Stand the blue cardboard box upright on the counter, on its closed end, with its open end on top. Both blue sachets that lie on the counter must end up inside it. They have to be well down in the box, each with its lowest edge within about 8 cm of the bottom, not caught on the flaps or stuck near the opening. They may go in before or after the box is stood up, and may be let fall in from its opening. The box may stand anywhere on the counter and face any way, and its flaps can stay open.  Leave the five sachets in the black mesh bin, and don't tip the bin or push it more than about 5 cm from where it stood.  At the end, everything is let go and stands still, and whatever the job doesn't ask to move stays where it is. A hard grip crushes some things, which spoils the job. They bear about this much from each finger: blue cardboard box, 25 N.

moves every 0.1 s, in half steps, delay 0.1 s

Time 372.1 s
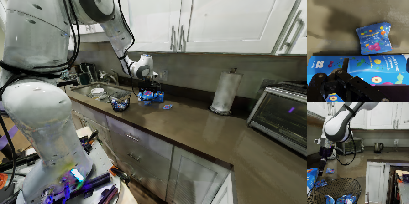C527 R492595461501597526400499507089e446469358

R499522494480486498500
R503520492481488497500
R502518490483488496500
R502520488481488497500
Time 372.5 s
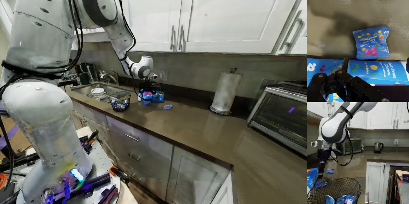C527 R490598462499598520400498500089e446471361

R502520488481488495500
R502518490482490494500
R504512490485492496500
R506506489488496497500
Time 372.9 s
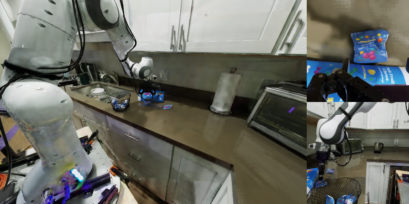C527 R489601462498599515400498496089e447473362

R510502487490496496500
R512500486490498496500
R510500487490498496500
R509500485490498496500
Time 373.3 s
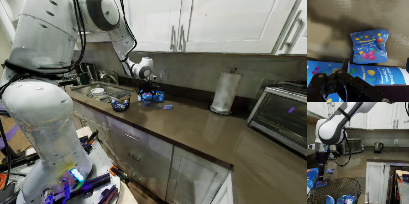C527 R489602462497599514400498495089e447473363

R507500491491500495500
R504500494494500496500
hold
hold
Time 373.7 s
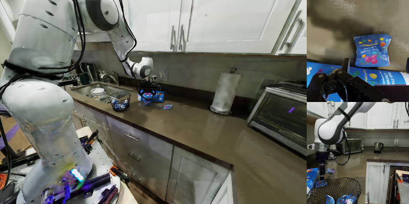C527 R490601461499599510400500493089e447474364

hold
hold
hold
hold
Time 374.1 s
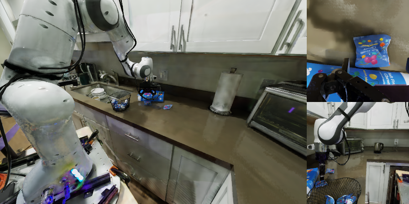C527 R490602460499600510400500494089e446474364

hold
R499518503
R500536504
R501536506
R502540510
R504538514
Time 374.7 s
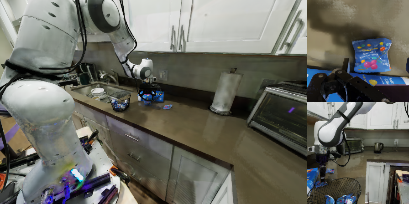C527 R490605460498600508400499494089e447475365

R504536514506500498500
R504532514506500498500
R504526514506500498500
R504522514506500498500
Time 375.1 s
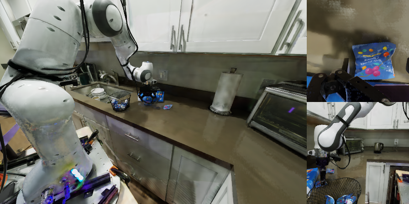C527 R490610460498600508400499494089e448478367

R502520514506500498500
R501520513506500498500
R501520513506500498500
R502514510506500498500
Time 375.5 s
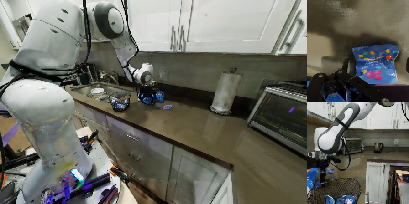C527 R490613460498600508400499494089e449479369

R502508510506500498500
R502504510506500498500
R502500510506500498500
R502500510506500498460
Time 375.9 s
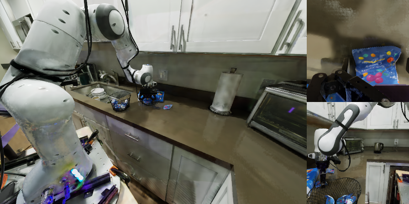C527 R490614460498600508400499494089e449480369

R501502508506500498460
R500502504504500498460
R496502502503500501463
R495500498501500502473
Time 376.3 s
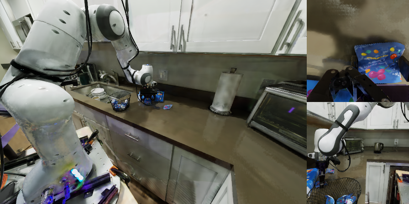C527 R491614462500599510400500494062e449480369

R498506494501500502482
R499506492500500500484
R497506493500500500484
R499506492500500500484
R497506493
R497506493
R497506493
R497506493
R497506493
R497506493
R499506492
R497506493
R497506493
R499506492
R499506492
R497506493
R497506493
R499506492
R499506492
R497506493
R497506493
R499490487
R499474483
R508450464
R518426446500502500490
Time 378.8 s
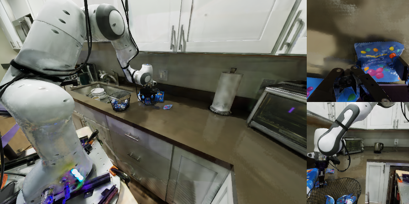C527 R491614462500599511400500494056e449480369

R528418423501504502490
R532420406499504503490
R529432399
R524448392497502503490
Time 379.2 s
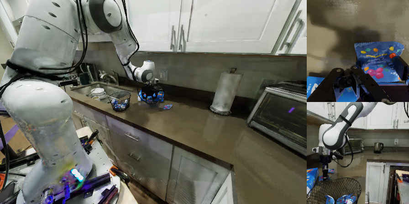C527 R497606455501599512400502498056e449474363

R521460391
R522468388498502505490
R513474414
R517476417502502504490
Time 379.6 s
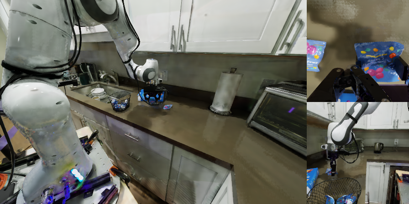C527 R502603442501600510400501500056e449469356

R519478416
R524480407503502503490
R519478422
R522478419503504503490
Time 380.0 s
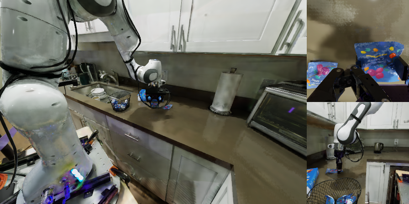C527 R507604431501600509400501502056e450467351

R521478417
R526478408505504502490
R520478424
R521482422504502500490
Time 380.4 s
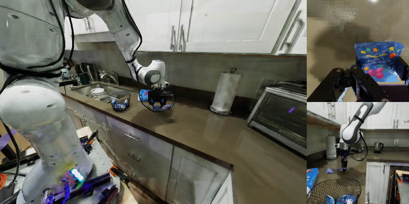C527 R512604420501600509400500505056e450465347

R520486420504502500490
R524492414503504501490
R525502411
R524510418505502502490
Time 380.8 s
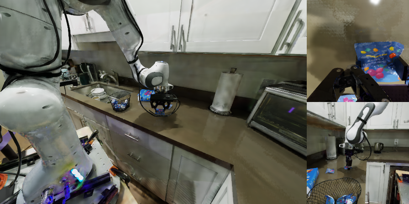C527 R517605409501600508400501508056e451463344

R520512429
R511508450
R507510465504500500490
R505514476
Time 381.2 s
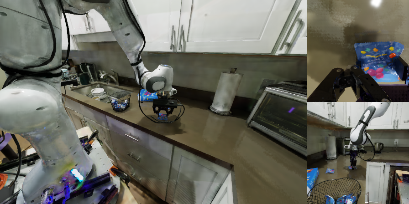C527 R520608399501600509400500509056e453463342

R503516481
R504518483
R506514484
R505508487
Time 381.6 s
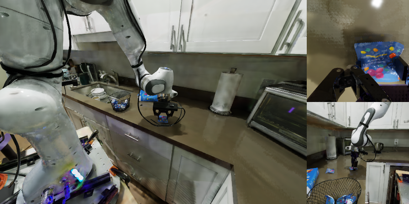C527 R521611396502600509400501510056e454464342

R503508492
R502508495
R500510496
R501508497
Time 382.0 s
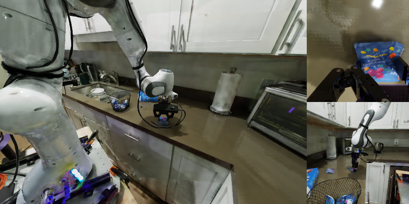C527 R521613395502600509400501510056e455465343

R501504497
hold
hold
hold
hold
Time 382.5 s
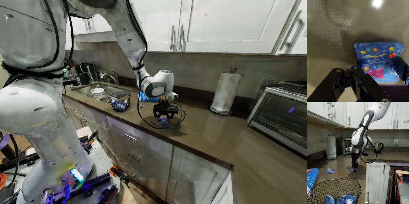C527 R522614395502600509400501510056e456465343

hold
hold
hold
hold
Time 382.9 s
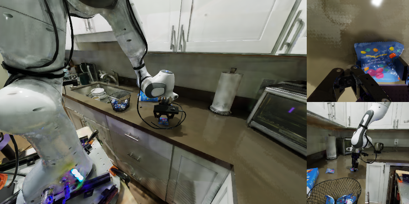C527 R522614395501599511400500509056e456465343

hold
hold
hold
hold
R499502498498502501533
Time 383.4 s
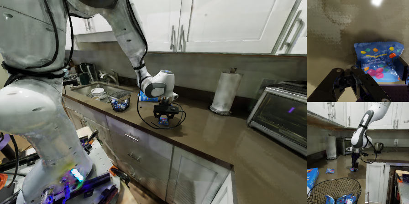C527 R522614395501599511400500509056e456465343

R499502498498502501533
R499502498498502501532
R500498500500502500524
R503494501500502500515
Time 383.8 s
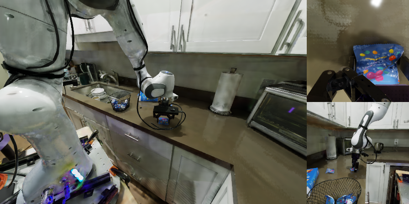C527 R521615394501599510400500509078e457466343

R503490501500500500506
R502488504
R502488504
R502488504
R501490502
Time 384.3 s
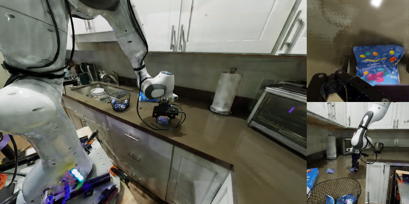C527 R521615394501599510400500509089e457466343

R500492500
R498496501
hold
R494478501
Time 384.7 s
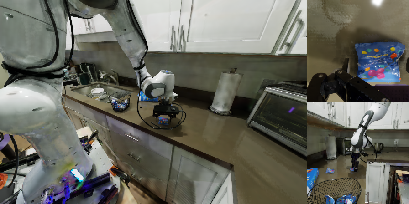C527 R522614395501599511400500509089e456465342

R490458502498500501500
R479428511498500494500
R467406519498500490500
R439390530497498484500
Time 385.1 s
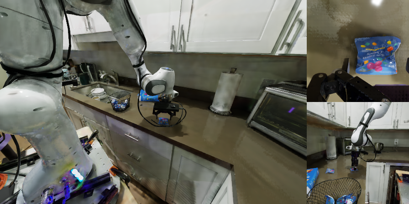C527 R522609396502599511400501509089e453463341

R415384536497498477500
R396384542495498474500
R385386542496498471500
R384388543496498471500
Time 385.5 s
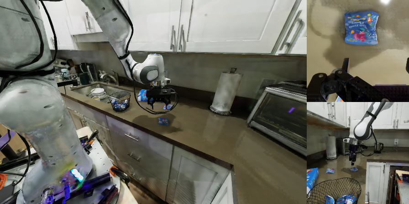C527 R513592405513599509401512508089e440457334

R384390545498496470500
R399408548496498471495
R415428549496498471495
R429448548495498474500
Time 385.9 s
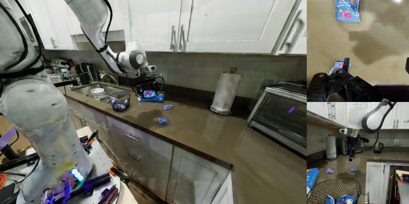C527 R498576414528596508404527506085e427452324

R443468559493500475500
R450480571493500473500
R455486584492500471500
R462496599492500471500
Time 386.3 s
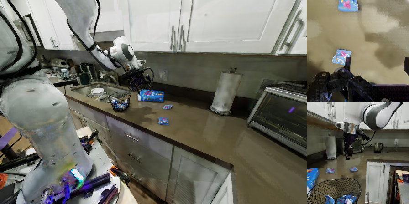C527 R489569421541591505409541506083e422452323

R466510608491500473500
R469518615491500473500
R475524600492500482500
R474528602492500482494
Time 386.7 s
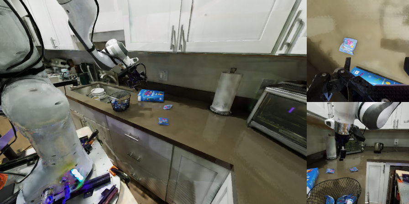C527 R485566432555583501417555505083e424453330

R473528605491500480494
R468526614490500476495
R469528600492500482500
R466530604492500482500
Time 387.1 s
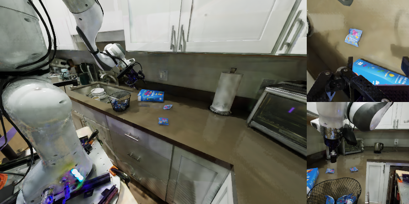C527 R482567443565576497424565504077e428457341

R467532607491500480500
R464530615490500476500
R464532600492498482500
R461536603492500482496
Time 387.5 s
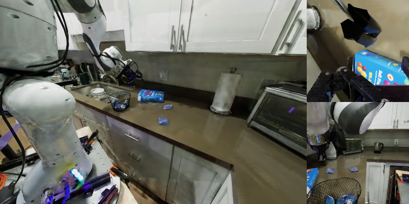C527 R479566455574567494433574502077e431463354

R464538604491500480500
R464536613490500476500
R465538597490500482500
R462548599493500483500
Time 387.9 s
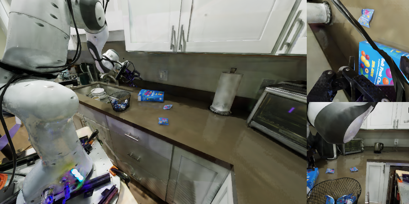C527 R475566466581558491442582500073e431471366

R461552602495502483500
R459554607494502481500
R450566606496504480500
R444578604498504481500
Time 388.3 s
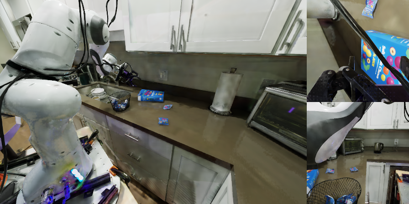C527 R471569478586549489451587500073e427483378

R446582597499504483500
R449584585501504487500
R457582573502504490500
R465576561502502495500
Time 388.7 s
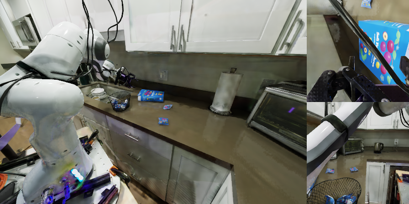C527 R465576488590541487459591502073e421499388

R470566552503502497500
R476556541
R480550535
R480546530499498498500
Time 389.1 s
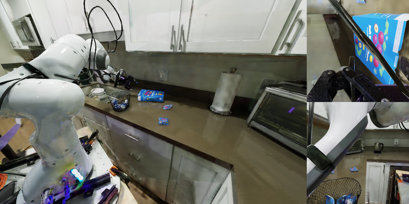C527 R462581493591539486461592505073e417511393

R482546529
R481546528
R481546526
R481546526495498498500
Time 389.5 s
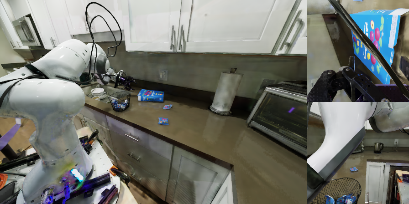C527 R461584496591538486462592508073e415516394

R483542522493496499500
R484538520494496501500e482566508
R487534514494494501500
R488530514492494501500
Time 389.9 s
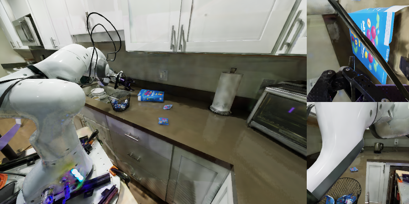C527 R460586497591538485463593509073e414522395

R489526511492494501500
R489528511492494501500
R489526511494496501500
R493518509
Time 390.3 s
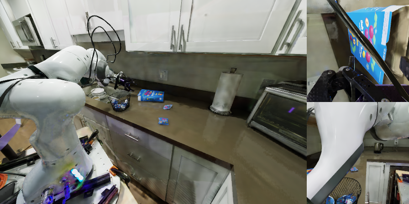C527 R459588497592538486463593506073e413524395

R497508508
R500500504
R503494501
R502494499
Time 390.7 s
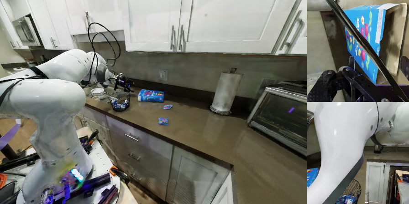C527 R458590499592537486463593505073e412528395

R501496497
hold
R500502496
R500502496
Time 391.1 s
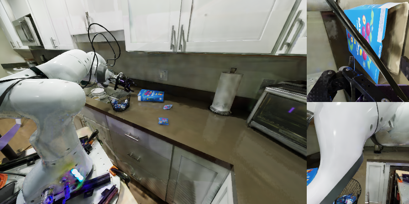C527 R459589499592537486463593505073e412528395

R500502496
R500502496
hold
R510512493
R520522491
R538532488
R552536489
R558534493
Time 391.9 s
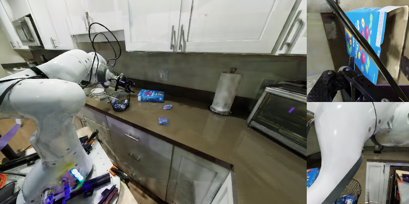C527 R461592497592537484463593503073e413528395

R556526498505496502500
R546516500507494501500
R538506501507494501500
R529498503507496501500
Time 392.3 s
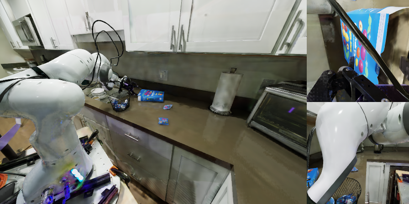C527 R469597495592537484463593503073e417527396

R523496503505496502500
R521496504505496502500
R515498504507494501500
R518500506507494501500
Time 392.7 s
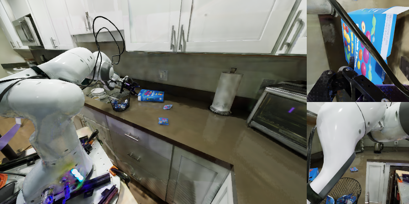C527 R473597495591537483463593503073e419525395

R519500505507494501500
R519498505504496500500
R515498504504496500500
R509498507505496502500
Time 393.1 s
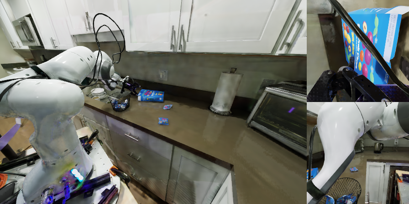C527 R475597494591537484463593503073e421524395

R505500507505496502500
R503498507505496502500
R503500507505496502500
R503500507505496502500
R503498507504496500500
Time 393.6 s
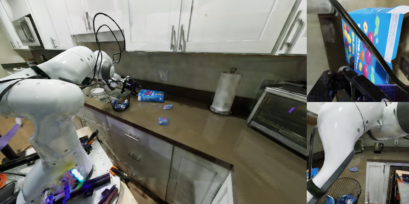C527 R475597495591537484463593504073e421524395

R503498503
hold
hold
hold
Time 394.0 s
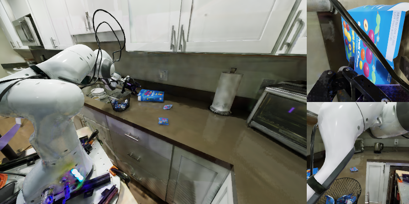C527 R476596495592538486462593505073e422522395

hold
hold
hold
R499500503500500500460
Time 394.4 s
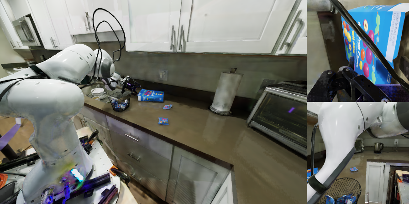C527 R476596495592538486463593504073e422521395

R499500503500500500460
R499500503500500500460
R499500503500500500460
R499500503500500500460
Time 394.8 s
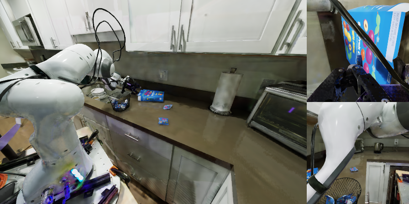C527 R476596495592538486463593504047e422521395

R501500502500500500465
R501500502500500500474
R501500502500500500484
R501500502500500500493
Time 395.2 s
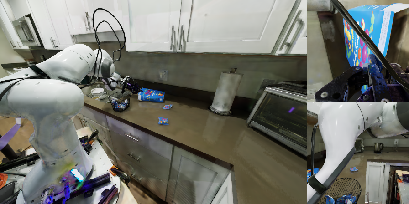C527 R476596495592538486463593504010e422521395

hold
hold
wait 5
R498486501
R498470501
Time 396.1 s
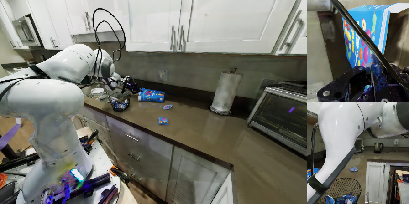C527 R476596495592538487463593505007e422521395

R502448499501500502500
R507430495501498506500
R513418479498494512500
R519416464496488517500
